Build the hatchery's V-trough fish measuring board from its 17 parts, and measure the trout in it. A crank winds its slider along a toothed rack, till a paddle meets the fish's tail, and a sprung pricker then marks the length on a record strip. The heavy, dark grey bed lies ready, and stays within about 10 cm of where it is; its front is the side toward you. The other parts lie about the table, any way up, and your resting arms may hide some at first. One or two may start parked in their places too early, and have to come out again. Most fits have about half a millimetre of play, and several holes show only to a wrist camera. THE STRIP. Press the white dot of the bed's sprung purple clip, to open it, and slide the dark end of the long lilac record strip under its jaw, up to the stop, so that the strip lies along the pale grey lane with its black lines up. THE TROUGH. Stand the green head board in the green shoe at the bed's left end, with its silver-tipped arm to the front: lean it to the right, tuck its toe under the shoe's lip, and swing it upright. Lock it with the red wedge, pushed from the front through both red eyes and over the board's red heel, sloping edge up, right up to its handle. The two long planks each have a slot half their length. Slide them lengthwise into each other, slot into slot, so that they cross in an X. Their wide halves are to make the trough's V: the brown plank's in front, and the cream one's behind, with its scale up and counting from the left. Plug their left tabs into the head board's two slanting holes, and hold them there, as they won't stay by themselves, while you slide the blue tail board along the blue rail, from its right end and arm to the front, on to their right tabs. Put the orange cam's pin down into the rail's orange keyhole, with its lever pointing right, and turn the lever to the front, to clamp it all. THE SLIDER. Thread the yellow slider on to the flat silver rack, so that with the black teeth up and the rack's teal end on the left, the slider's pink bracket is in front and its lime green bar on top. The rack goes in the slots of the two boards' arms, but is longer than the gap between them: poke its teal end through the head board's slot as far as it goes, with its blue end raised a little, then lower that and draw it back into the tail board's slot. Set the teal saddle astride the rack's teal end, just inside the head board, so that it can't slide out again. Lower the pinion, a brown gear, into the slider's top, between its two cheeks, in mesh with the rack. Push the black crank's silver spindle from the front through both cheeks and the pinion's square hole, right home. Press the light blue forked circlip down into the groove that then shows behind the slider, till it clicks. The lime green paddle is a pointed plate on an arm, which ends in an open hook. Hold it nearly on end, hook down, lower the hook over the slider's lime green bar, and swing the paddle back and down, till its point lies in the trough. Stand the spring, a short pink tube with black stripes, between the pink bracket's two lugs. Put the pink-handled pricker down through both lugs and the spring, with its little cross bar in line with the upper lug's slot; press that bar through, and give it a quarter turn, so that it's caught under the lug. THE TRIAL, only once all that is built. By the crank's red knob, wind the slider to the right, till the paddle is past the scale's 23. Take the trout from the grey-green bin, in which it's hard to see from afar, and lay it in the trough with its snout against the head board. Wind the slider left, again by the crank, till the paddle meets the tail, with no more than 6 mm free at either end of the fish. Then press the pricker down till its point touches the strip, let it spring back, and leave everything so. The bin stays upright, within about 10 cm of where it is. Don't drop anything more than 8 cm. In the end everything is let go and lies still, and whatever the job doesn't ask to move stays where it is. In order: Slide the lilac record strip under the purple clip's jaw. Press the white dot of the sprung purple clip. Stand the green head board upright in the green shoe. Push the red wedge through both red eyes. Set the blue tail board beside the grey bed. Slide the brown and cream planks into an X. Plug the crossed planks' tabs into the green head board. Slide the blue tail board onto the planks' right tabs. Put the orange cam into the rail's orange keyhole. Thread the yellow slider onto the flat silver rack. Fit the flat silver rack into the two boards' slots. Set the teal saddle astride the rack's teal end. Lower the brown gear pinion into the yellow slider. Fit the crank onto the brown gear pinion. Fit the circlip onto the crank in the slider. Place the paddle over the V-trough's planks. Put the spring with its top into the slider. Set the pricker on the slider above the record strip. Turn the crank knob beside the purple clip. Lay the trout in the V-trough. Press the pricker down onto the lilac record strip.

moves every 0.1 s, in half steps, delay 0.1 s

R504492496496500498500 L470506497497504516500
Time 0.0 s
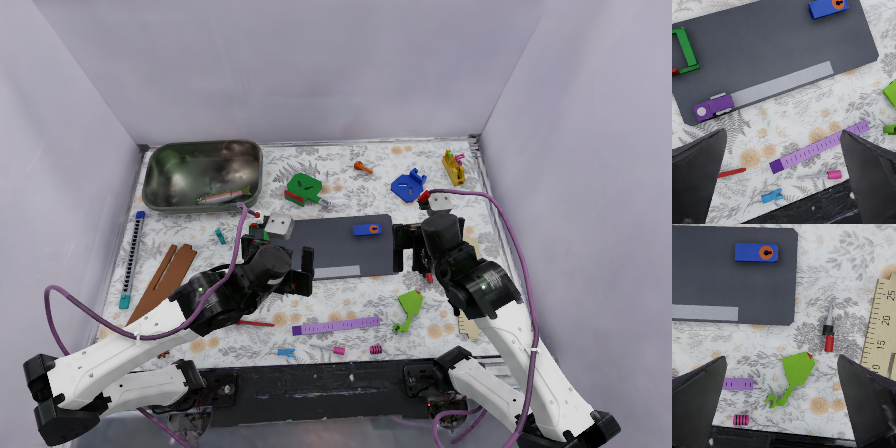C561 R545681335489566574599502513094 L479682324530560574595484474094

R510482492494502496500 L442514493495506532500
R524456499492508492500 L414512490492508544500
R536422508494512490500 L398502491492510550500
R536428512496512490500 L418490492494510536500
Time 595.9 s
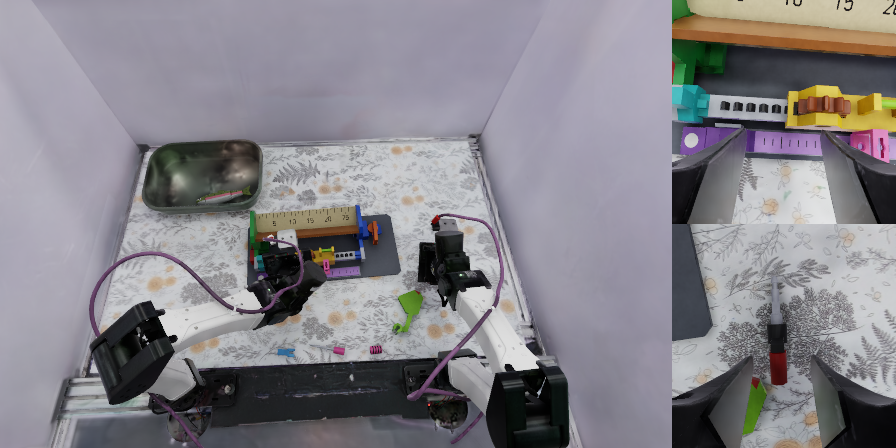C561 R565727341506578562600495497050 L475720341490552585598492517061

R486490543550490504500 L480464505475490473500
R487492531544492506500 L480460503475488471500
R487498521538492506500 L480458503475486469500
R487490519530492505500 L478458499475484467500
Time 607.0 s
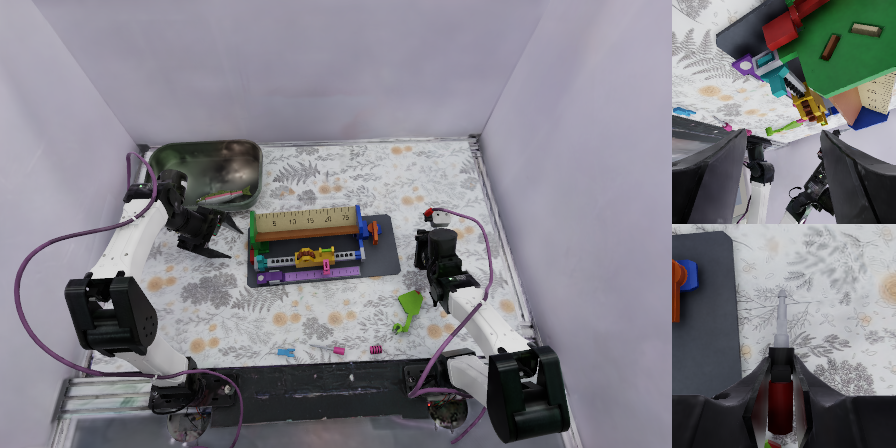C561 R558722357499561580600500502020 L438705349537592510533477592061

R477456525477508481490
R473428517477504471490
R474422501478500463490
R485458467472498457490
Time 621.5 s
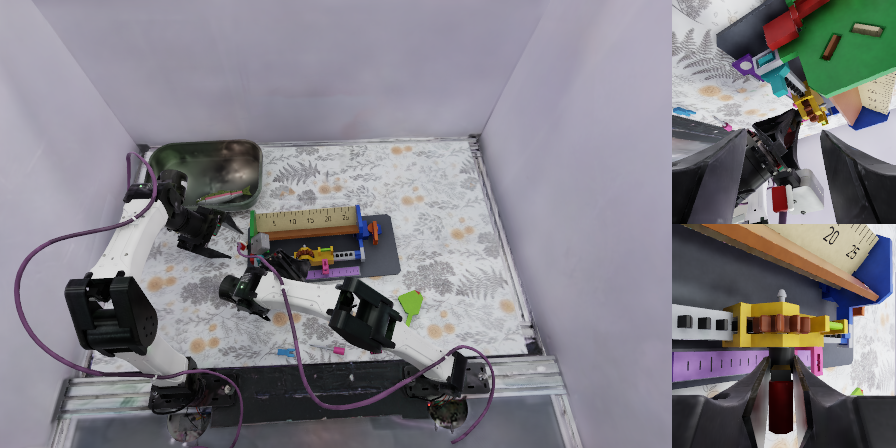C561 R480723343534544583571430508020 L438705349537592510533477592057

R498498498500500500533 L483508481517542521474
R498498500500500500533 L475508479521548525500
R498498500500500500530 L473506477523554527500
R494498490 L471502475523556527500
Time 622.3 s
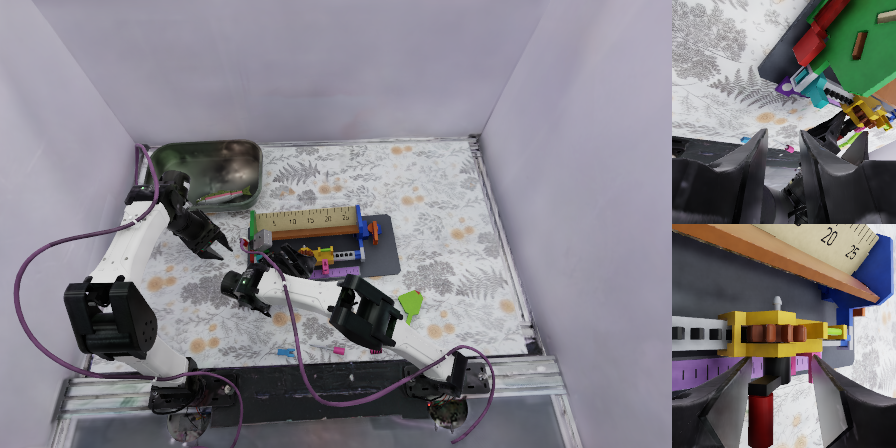C561 R481723345535544582572431507052 L432708344524596511569475568026

R495488474500498496500 L461494478519558531500
R496482458498500494500 L459494478517558531500
R488482445492496494500 L459492478517558531500
R485488439484492491500 L459490480515560533500
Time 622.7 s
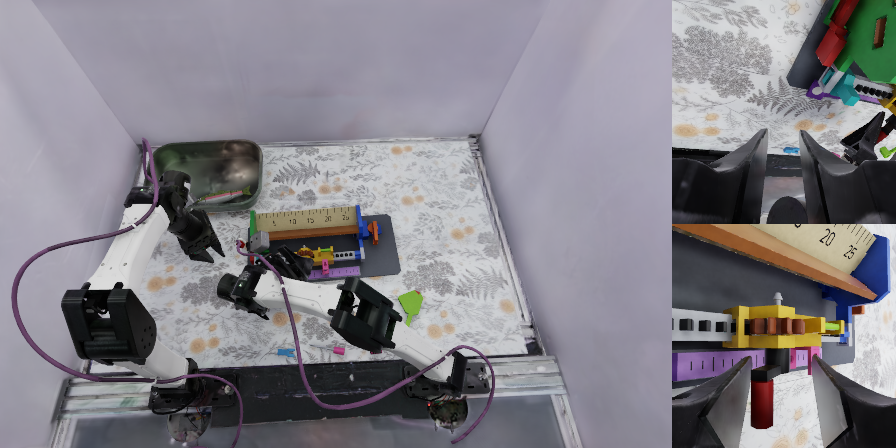C561 R479720342533544583573432507052 L428708342515598514586480547026

R493502442475486487500 L459488482513560533500
R499510442465484486500 L457486484513560533500
R503516440457482484500 L455484484511558533500
R507512438455478486500 L455482484511558533500
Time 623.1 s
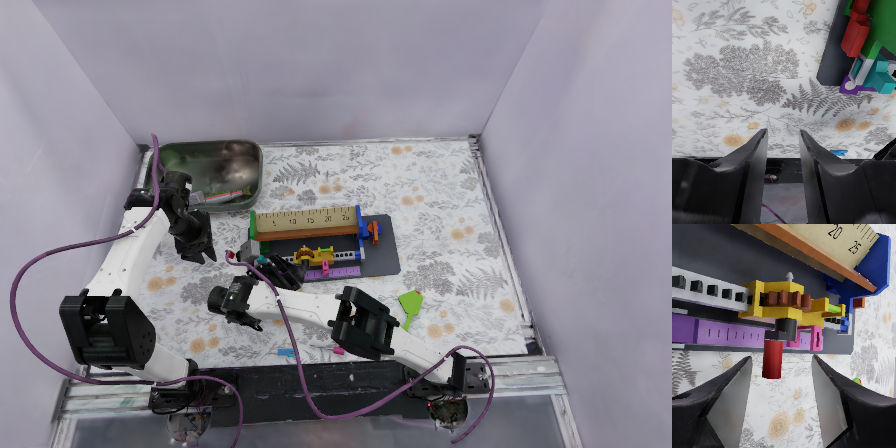C561 R475719335529549582571432515052 L424707340507599516597490523026

R505506434451476486500 L455480486508558534500
R503502430451472488500 L455480488506558534500
R497506428448470490500 L454478490504558534500
R497516424444466489500 L454478490504558534500
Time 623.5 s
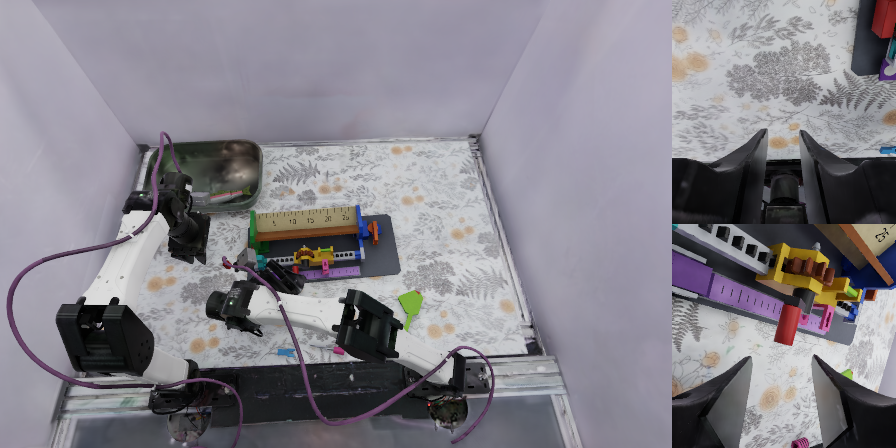C561 R475720328525561575565432534052 L419706339498598518600502498026

R496522422442464489500 L454476490502558536500
R494526420442462491500 L456472490502558536500
R492526420442460493500 L456470494500558536500
R492526418442458493500 L454468496500556538500
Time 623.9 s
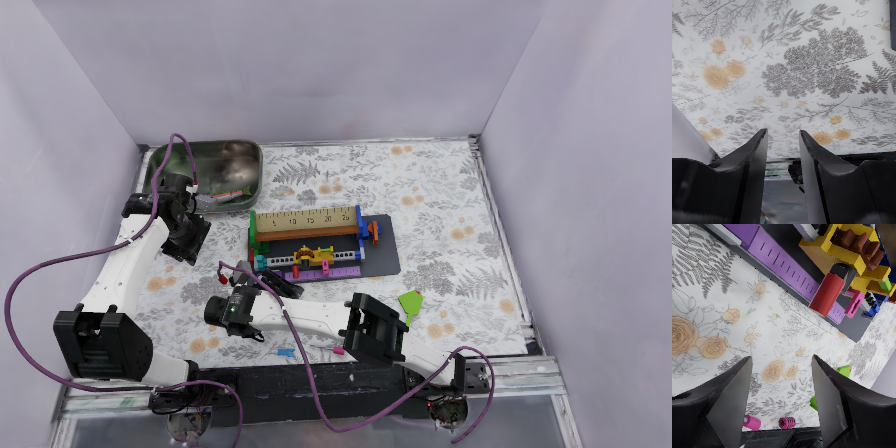C561 R474722319519575563555439557052 L414704338490597520595516473026

R490526415442458495500 L454468496498556538500
R488526415442456495500 L456466496496556538500
R488526413442456497500 L458464496494556538500
R488526413442454499500 L458462498494556538500
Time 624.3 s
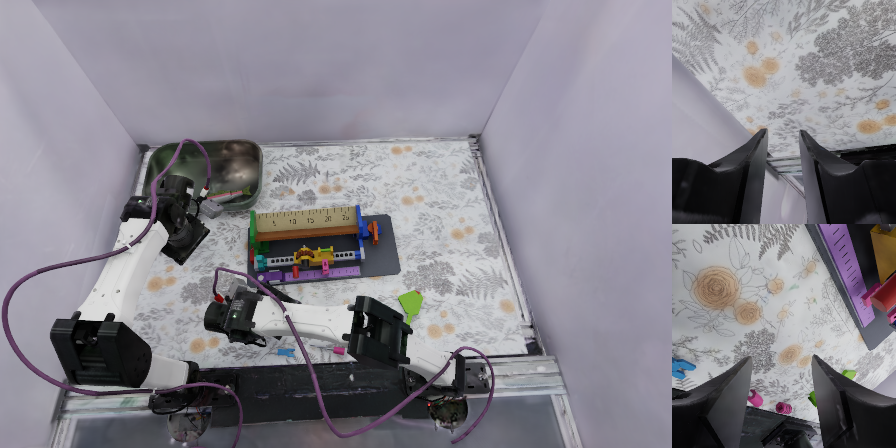C561 R473725310512587548542452577052 L409701337481596523582528450026

R488524413442454501500 L460462498492554540500
R488520411442454503500 L460460498492554540500
R486518411442452505500 L462458498490554542500
R488518409442452505500 L462456498490552542500
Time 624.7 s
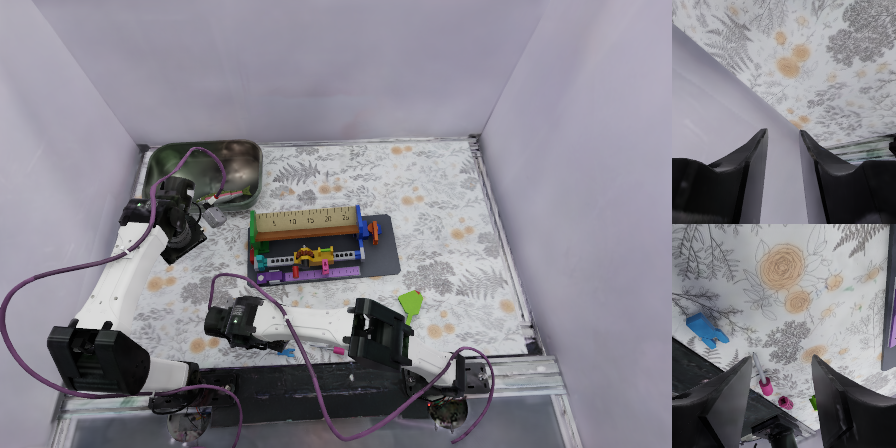C561 R472729300507595529526470592052 L404697337473593525563536431026

R490516413446454508500 L464454500488552542500
R492514418450458508500 L466454500486550541500
R495506436462468506500 L468454501486550541500
R496498452472478507500 L468454499484550543500
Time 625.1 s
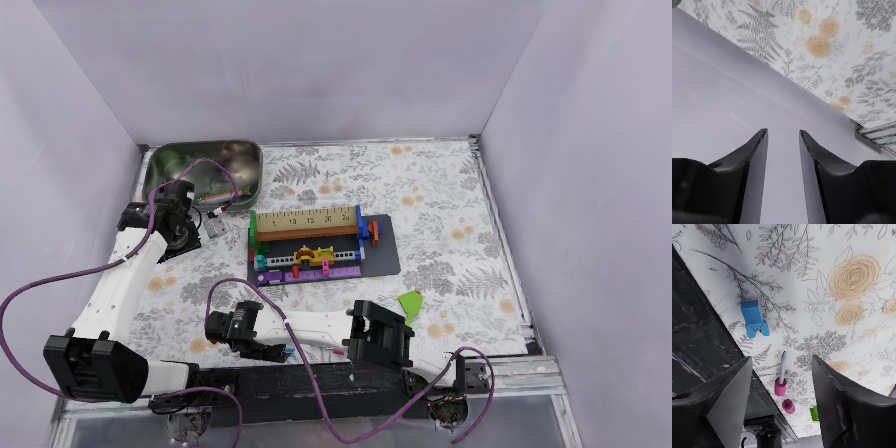C561 R471732292503599511510489599052 L400693338465590527539540417026

R498494466480486507500 L470452499482550543500
R499494472484490505500 L472450499484546543500
R501494474484492505500 L478460499486536535500
R501494474486492505500 L482464499487530531500
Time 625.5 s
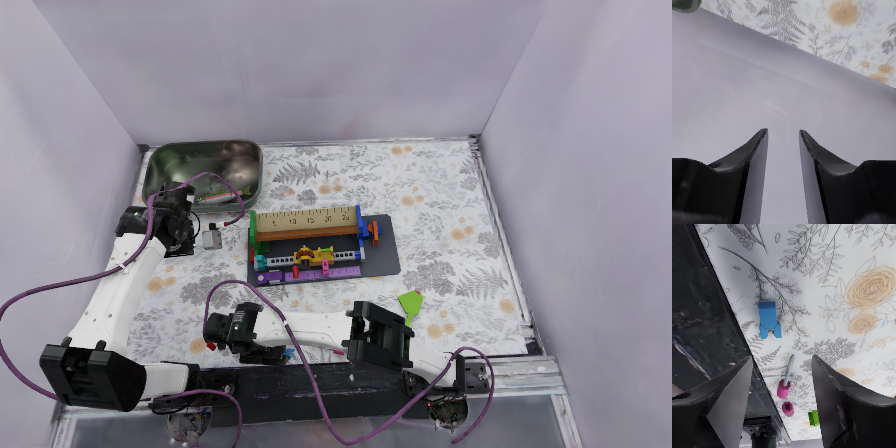C561 R471733290502600507505493600052 L397688338457585529513538408026

R501494478488494505500 L482466499489528530500
R499494484490496504500 L484466497489526530500
R496498490494498502500 L486468497491522526500
R498502494 L486466495491522526500
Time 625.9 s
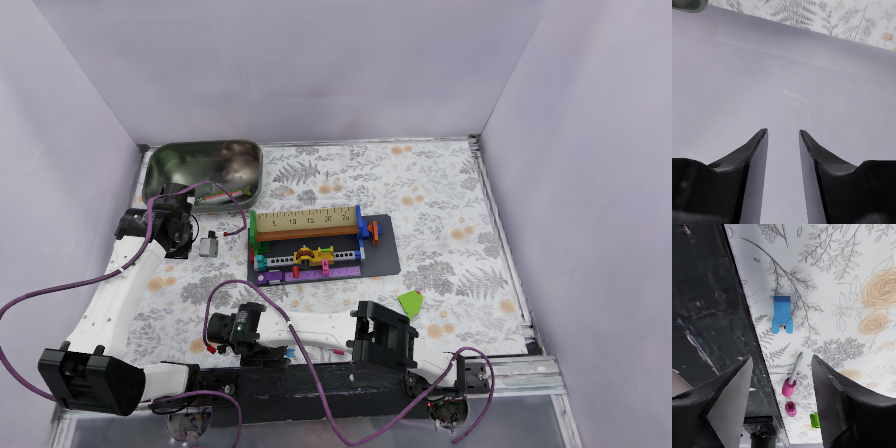C561 R471731287500600502502498600052 L396685338452583530498533406026

L488468495491522526500
L488466493491522526500
L490472494495516520500
R500504502 L490478494497510516500
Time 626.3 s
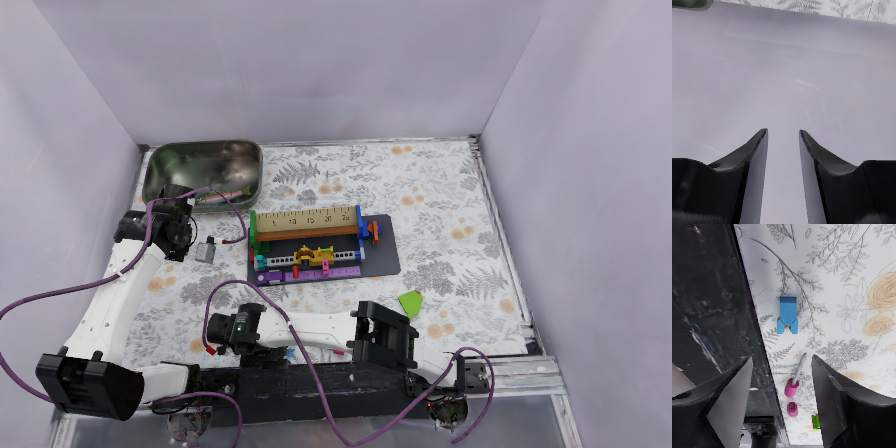C561 R471731286500600500502500600052 L395683339449580531487528405026

R500504502 L492484494497506512500
L492486494500504510500
R500504502 L492486494500502510500
L492486494500502510500
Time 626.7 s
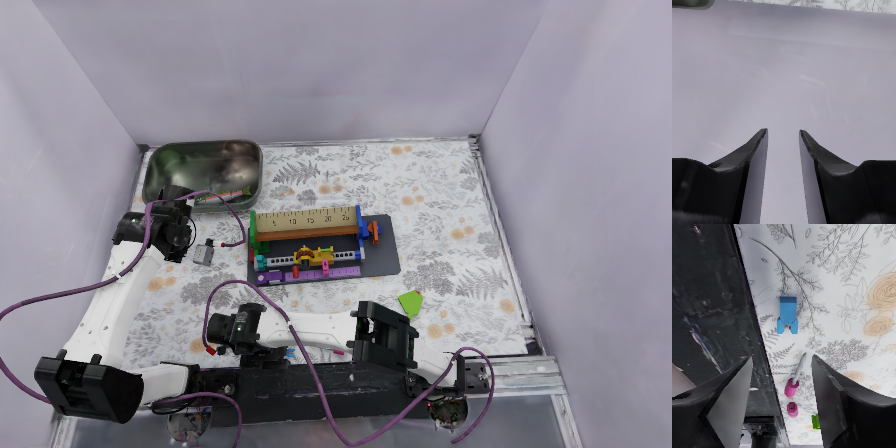C561 R471731286500600500502500600052 L395682338448579531483527405026

R500504502 L494488496502502508500
L496492496
L498496498
hold
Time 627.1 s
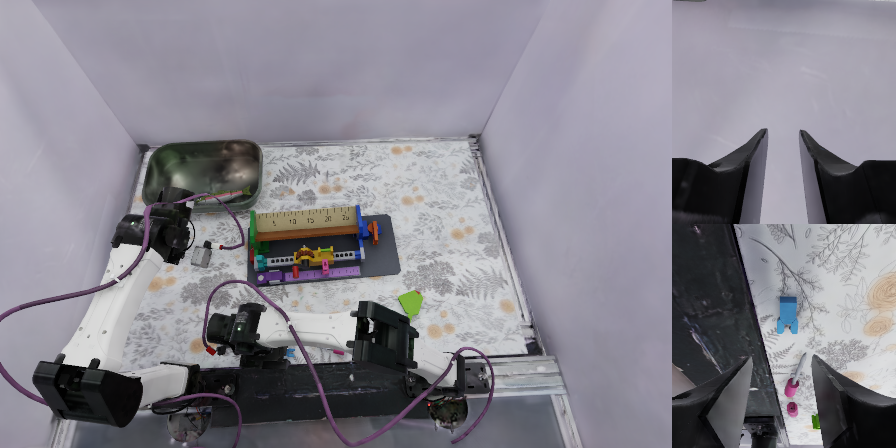C561 R471731286500600500502500600052 L394680337445577532482526405026

hold
hold
hold
hold
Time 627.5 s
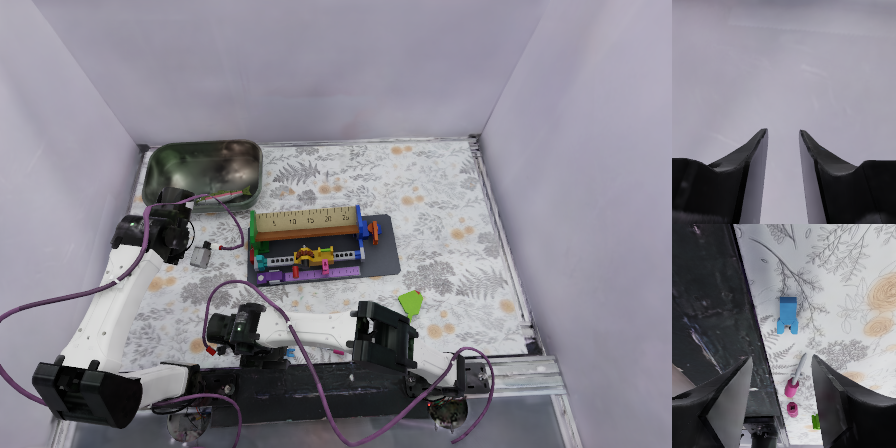C561 R471731286500600500502500600052 L394680337445577532481526405026

hold
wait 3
R498510508502502502500
R495520516
R495530516
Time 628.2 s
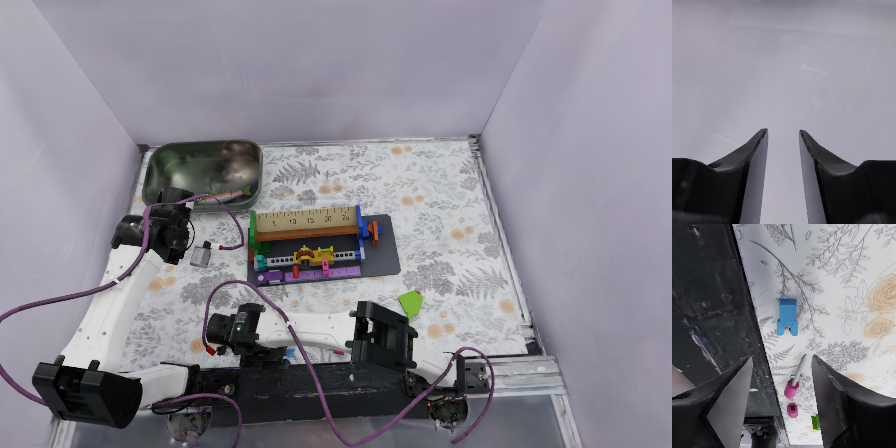C561 R471732286500600500502500600052 L394680337445577532481526405026

R499538514
R503540512
R507534512
R510532510
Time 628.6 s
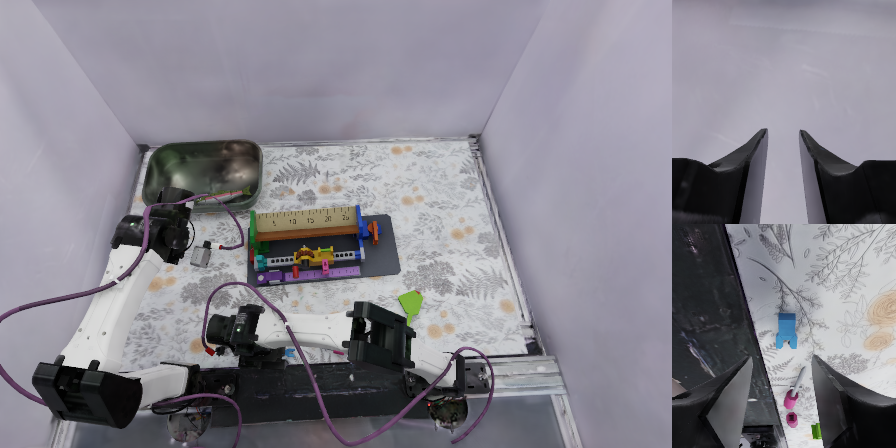C561 R469735287498600500502500600052 L394680338445577533481527405026

R512530511
R516532511
R514532511502502496500
R512528511
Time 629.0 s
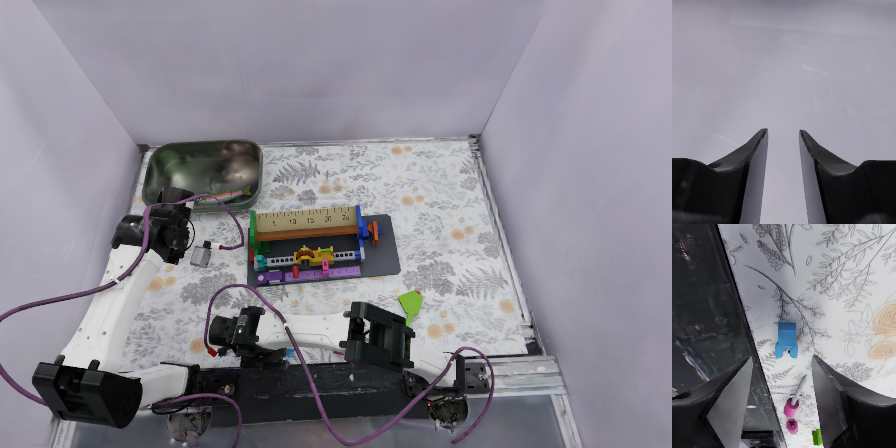C561 R470738287499600500502500600052 L394680338445577532481526405026

R510522510
R512520511
R514516511
R514516509
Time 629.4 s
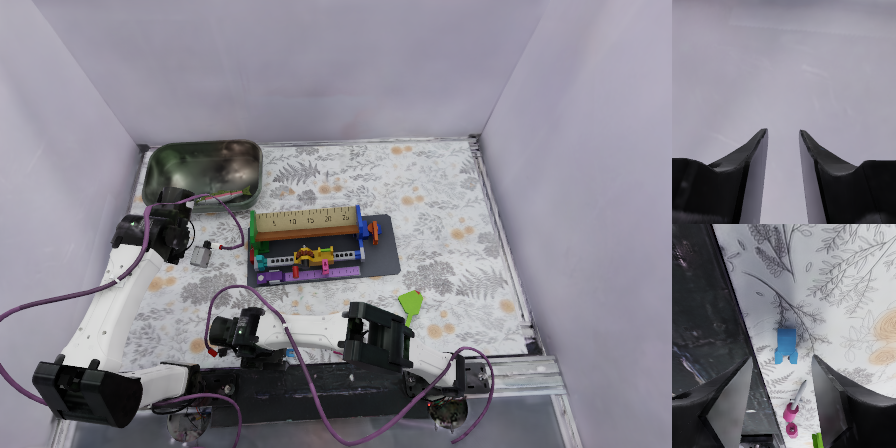C561 R469739287498600501502500600052 L394680338445577532481526405026

R516516509
R512512509
R506506508
R500500508
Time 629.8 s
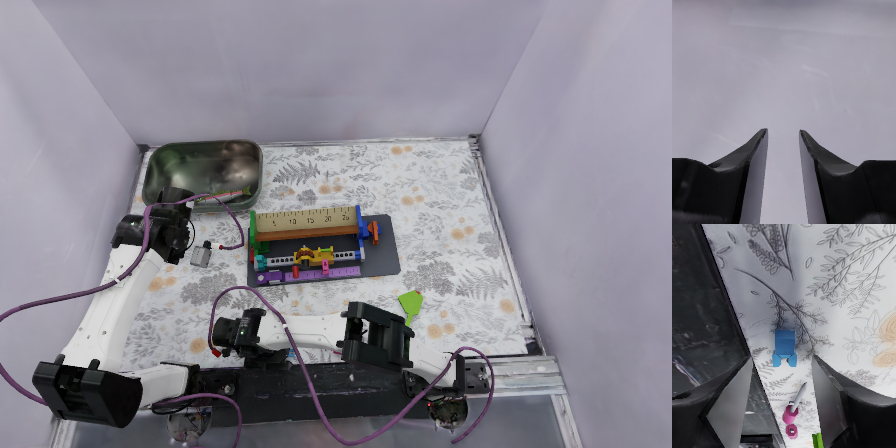C561 R471741287500600501502499600052 L394680338445577532481526405026

hold
hold
hold
R500500498500500500460
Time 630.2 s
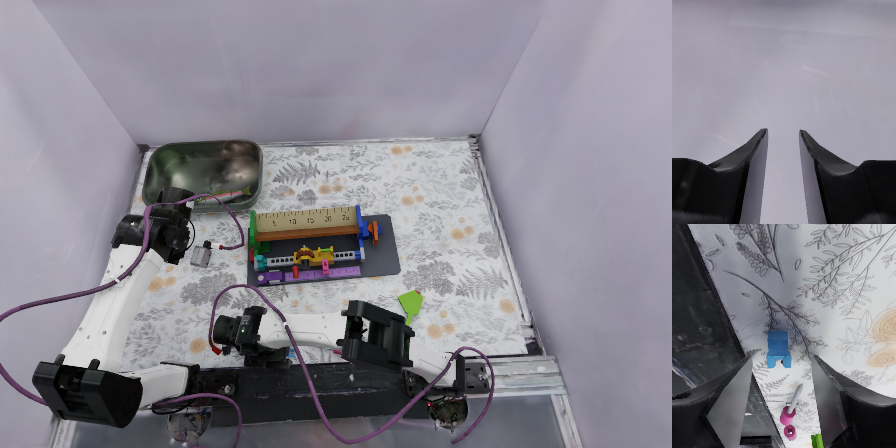C561 R471741288500600502503498600052 L394680338445577532481526405026

R500500498500500500460
R500498498500500500460
R500498498500500500481
R500500498500500500482
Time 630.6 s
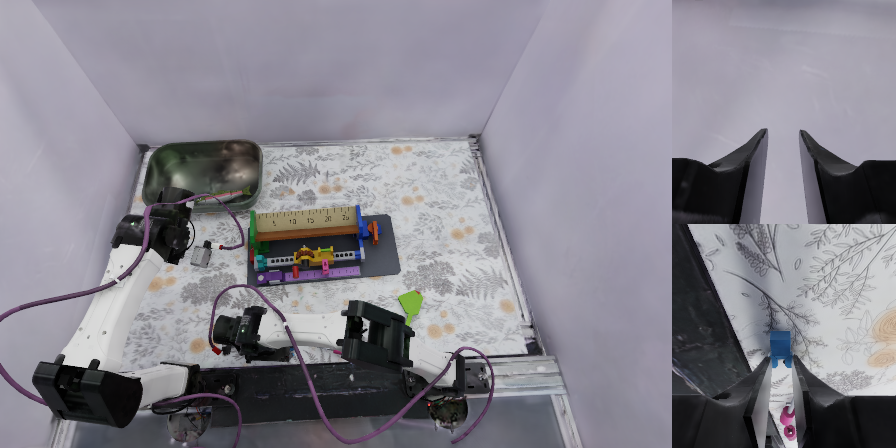C561 R471741288500600502503498600019 L394680338445577532481526405026

R500498498500500500482
R508486496498500496490
R514470497498500494490
R510454498
R500436498500500500490
R492440500
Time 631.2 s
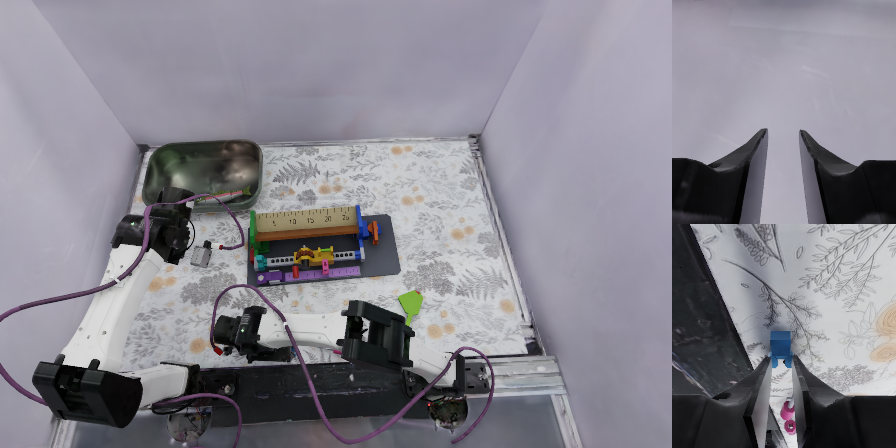C561 R472740288502600501503499600019 L394680338445577532481526405026

R494452500
R498464500
R496464500
R494466500
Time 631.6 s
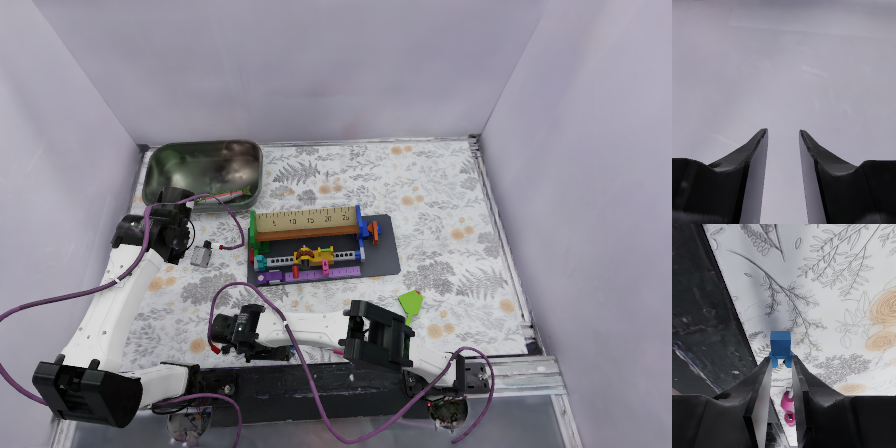C561 R472737288503600501503499600019 L394680338445577532481526405026

R492466500500500506490
R492468500500500506490
R494472500
R496482500
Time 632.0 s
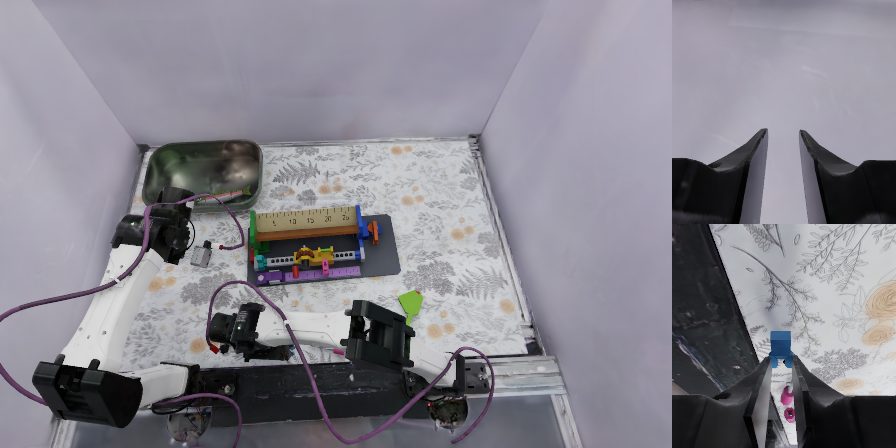C561 R472735288502600501503499600019 L394680338445577532481526405026

R500492500
hold
R500506500
R500506500
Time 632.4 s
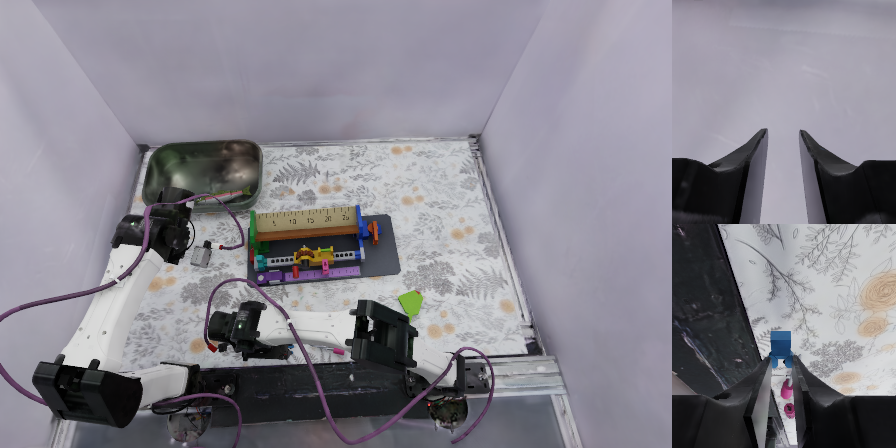C561 R471732288500600502503498600019 L394680338445577532481526405026

R500506500
R500506500
R500506500
R502506500
R502506500
R502506500
R487492513502486506490
R473476525505472514490
R458464540507460524490
R444452547508452534490
R433444555510450541490
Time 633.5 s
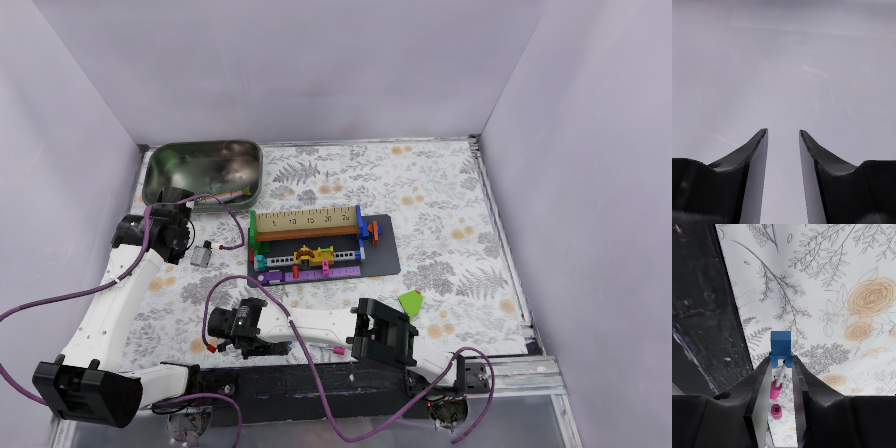C561 R470731291497600502493498600019 L394680338445577532481526405026

R427436557512448547490
R425434557514448549490
R423436555514448549490
R427438555516448549490
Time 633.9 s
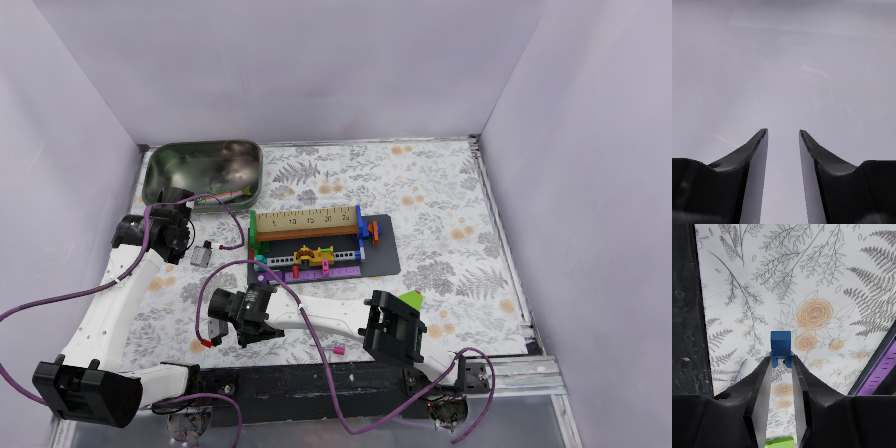C561 R464725300481598504474491596019 L394680338445577532481526405026

R433442555516448549490
R440442553516448549490
R442442553518448549490
R444438551520450551490
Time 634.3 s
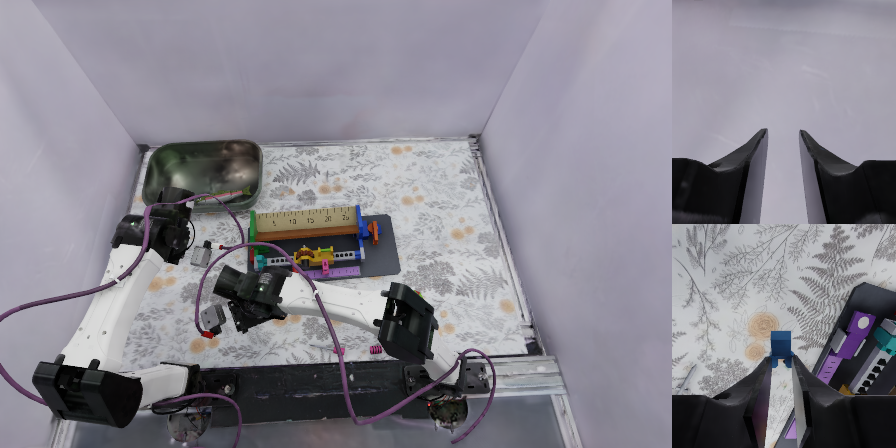C561 R458718309462593504458479588019 L394680338445577532481526405026

R444436549522450553490
R450432548522452553490
R452426546524452555490
R458424544523454557490
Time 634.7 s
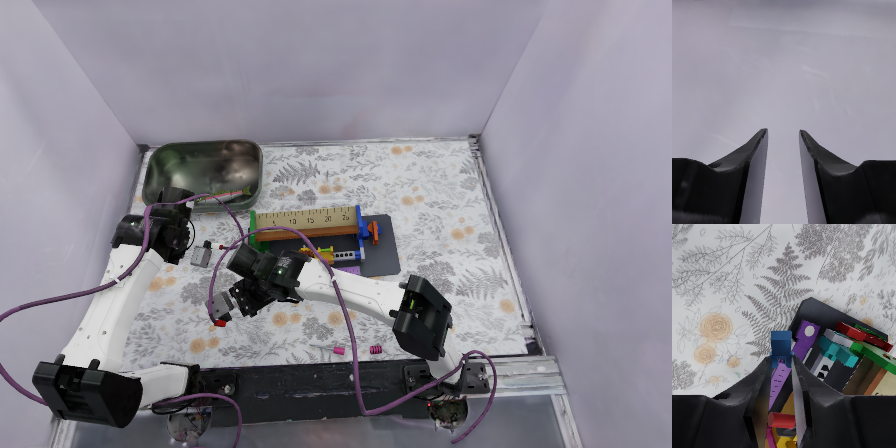C561 R455711318445584502448464578019 L394680338445577532481526405026

R464422540525454559490
R472422535525454559490
R478418533527454561490
R487416525529456561490
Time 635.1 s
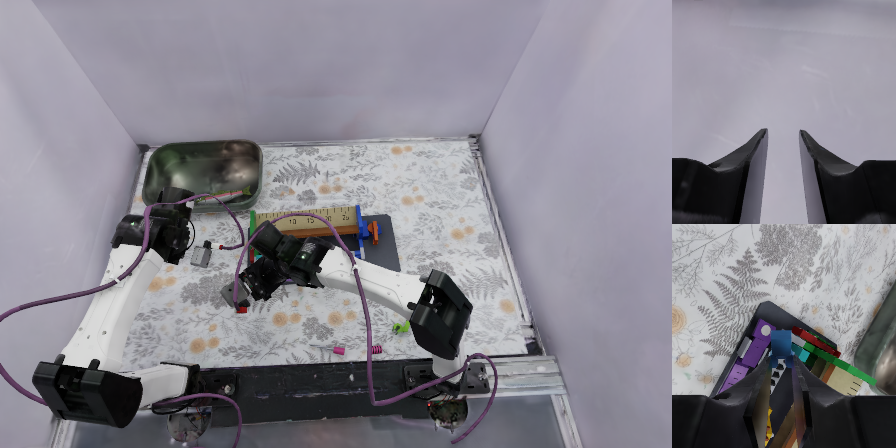C561 R456705326430571499446447565019 L394680338445577532481526405026

R495416520529456563490
R505416512529456563490 L528498505498508500500
R514416507529456563490 L558496511498518500500
R520422497527458559490 L583494514498528500500
